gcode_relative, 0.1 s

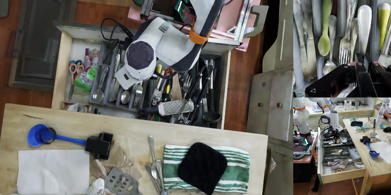R 373 -144 -51, 1 -1 -100, -9 100 -1, 9. Camera 477 -90 751, -3 -1 -100, -28 96 -1

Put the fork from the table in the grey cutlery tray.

G91 G1 X-0.1 Y-0.2 Z-12.2 A0.0 B0.0 C0.0 S0.1
